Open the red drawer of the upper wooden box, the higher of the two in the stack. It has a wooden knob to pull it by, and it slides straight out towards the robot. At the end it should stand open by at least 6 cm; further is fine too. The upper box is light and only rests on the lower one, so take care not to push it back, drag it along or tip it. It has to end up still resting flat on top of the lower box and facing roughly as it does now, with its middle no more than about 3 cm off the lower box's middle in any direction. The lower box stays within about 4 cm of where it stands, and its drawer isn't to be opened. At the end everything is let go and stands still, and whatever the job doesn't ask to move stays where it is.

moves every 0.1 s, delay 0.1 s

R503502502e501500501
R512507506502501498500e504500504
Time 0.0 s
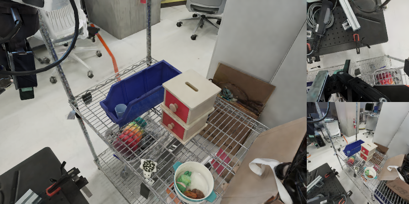C547 R439570324475596487445496583088e393486233

R525514513503501495500e510499509
R542523519505502492500e516499514
R557531524506503490500e522499520
R568539528507503488500e528500525
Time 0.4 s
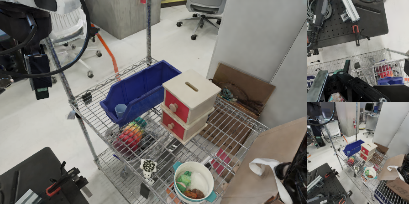C547 R448575330481598493447495584088e396486236

R576544530508502486500e532501530
R582548531508501484500e535503533
R584549531509499483500e537506535
R584549530509498482500e538508535
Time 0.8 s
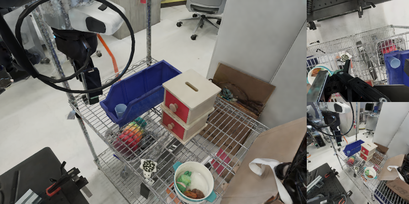C547 R469587338495600502449496586088e404486243

R581548528509496481500e538511535
R575546526509495481500e536513535
R566543525509493482500e534514533
R558539522509492483500e532515531
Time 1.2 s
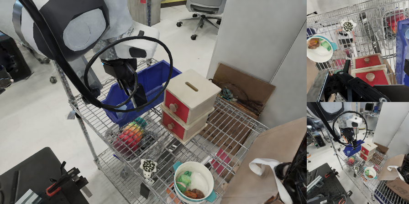C547 R493602345514598512447497585088e415489253

R549534519508492485500e529516528
R540529516507492487500e525515525
R532523513505492489500e520514521
R524517510504493490500e515511516
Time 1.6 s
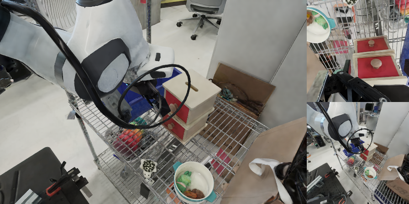C547 R507613351527594522442498581088e424493260

R516510508502494493500e509508511
R509503506501496495500e504504506
R505499504500497497500
R504496503500498498500
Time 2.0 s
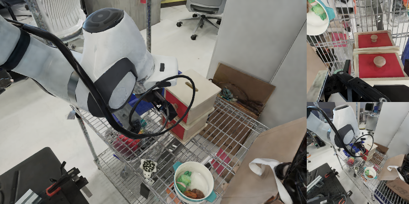C547 R512617352532591526439499579088e427496264

R504496503
R504496502
R504496502
R503496502
R503497502
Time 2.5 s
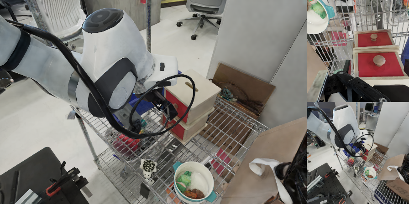C547 R512617352532591526438499579088e427496264

R502498501
hold
hold
hold
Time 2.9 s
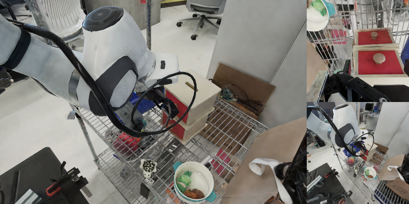C547 R513616353533591526438500578088e428496265

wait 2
R503506505e504504506
R511519518e515515520
R522537534e527531537
R530555547e537547551
R532565551e539556556
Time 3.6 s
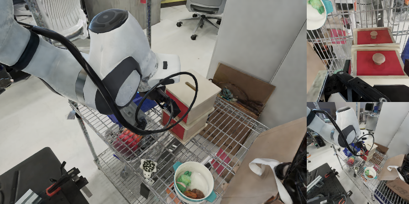C547 R515620357533591526437500578088e430499268

R527559544e533552548
R520541531502503500500e522538532
R513521520503504500500
R508505511503504500500
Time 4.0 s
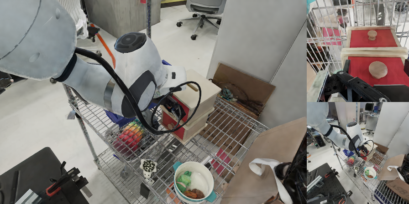C547 R522637367532591525435502576088e439512280

R505497507502504500500
R502496504502504501500
R500498503502504501500
R499500501501503501500
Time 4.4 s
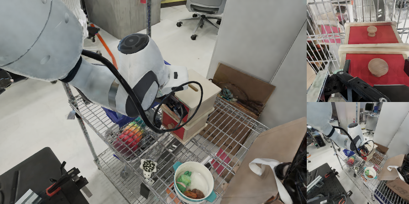C547 R523636369533591526437501577088e440513282

hold
hold
hold
hold
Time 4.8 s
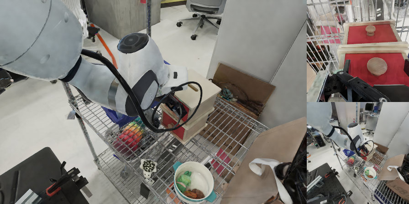C547 R523636369533591526438500578088e440513282

hold
R500501499500500500460
R500501499500500500460
R500501499500500500460
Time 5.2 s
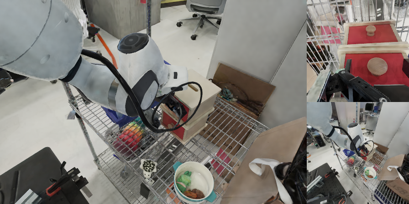C547 R523636369533591526438500579079e440513282

R499501499500500500460
R499501500500500500460
R499500500500500500460
R499500500500500500460
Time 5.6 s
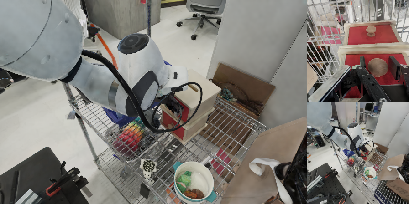C547 R523637369533591526438500579039e440514282

R500500500500500500466
R495500496500500500467
R490500492500500500467
R481500484500500500467
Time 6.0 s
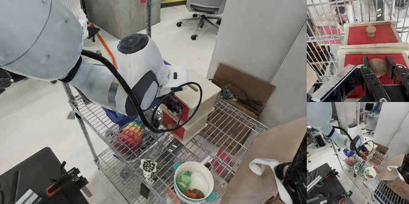C547 R523637369533591526438500579033e439513282

R473500477
R474500478
R471500476
R472500477
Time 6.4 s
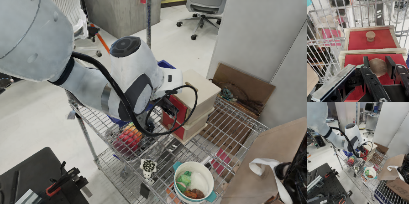C547 R519637366534590526438501579033e437511281

R472500477
R474500479
R478500482
R480500484
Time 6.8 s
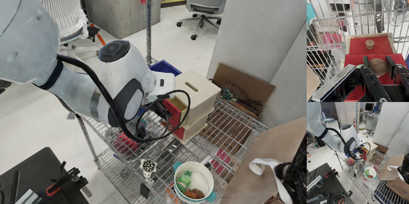C547 R513637362534590526438501579033e434508280

R482500485
R483500486
R483500486
R483500486
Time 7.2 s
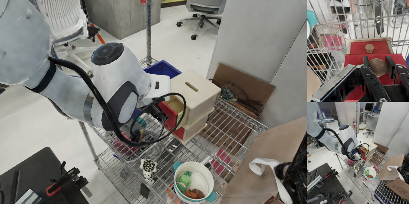C547 R511637360534590526438501579033e432507279

R485500487
R487500489
R490500491
R491499492
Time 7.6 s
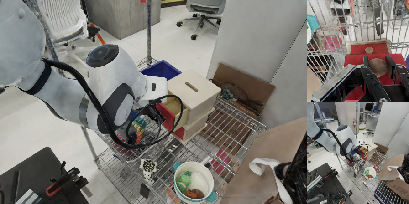C547 R509637358534590526438500579033e431506279

R492500493
R492500493
R493499494
R495499495
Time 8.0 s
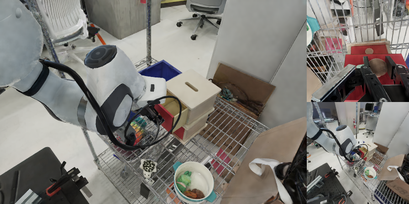C547 R508637357534591526438500579033e431505278

R497499498
R500499499
R501499501
R502499502
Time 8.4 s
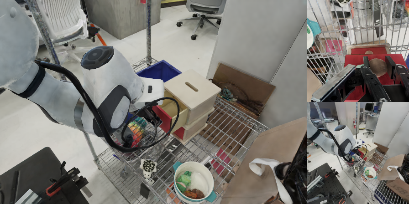C547 R506637356533591526438500579033e430504277

R502499502
R502499502
R502499502
R502499502
R502499502
R502499502
R502499502
R502498501500500500540
R501497501500500500540
R498485499500500500540
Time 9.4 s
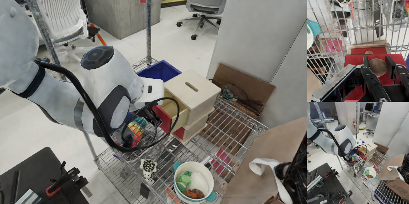C547 R506637356533591526438500579042e430504277

R495473496500500500540
R490461492500500500537
R486454487499500501528
R485466486499500501518
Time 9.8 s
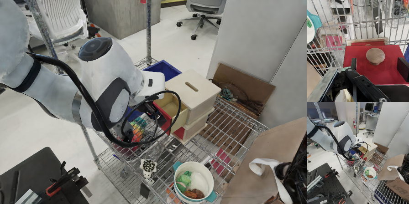C547 R507630357534590527438500579075e428501274

R485479488499499502509
R487493490
R489502492
R493505494
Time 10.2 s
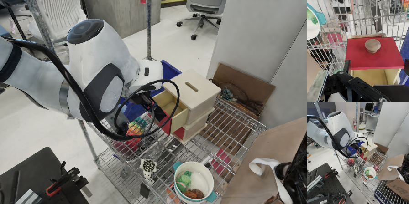C547 R505622355534590527439500579088e425497268

R495504494
R496502496
R498500497
R498499499
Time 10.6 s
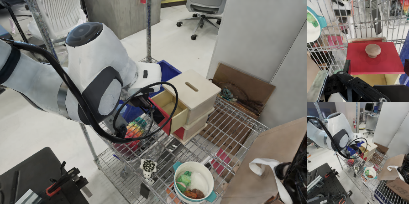C547 R504623354533591526438500578088e425497268

R499498500
hold
hold
hold
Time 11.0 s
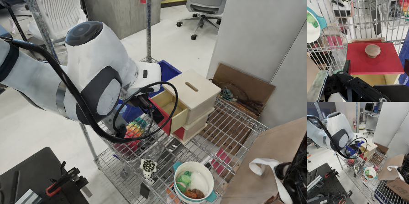C547 R503623354533591526438500578088e424496267

hold
hold
hold
hold
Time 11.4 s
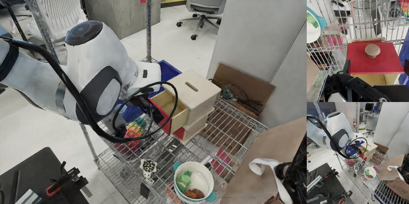C547 R503623354533591526438500578088e424496267

hold
hold
hold
hold
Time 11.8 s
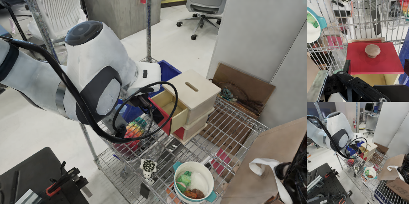C547 R503623354533591526438500578088e424496267

hold
hold
hold
hold
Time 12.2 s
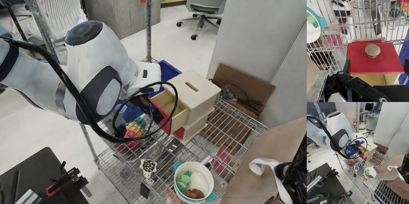C547 R503623354533591526438500578088e424496267

done
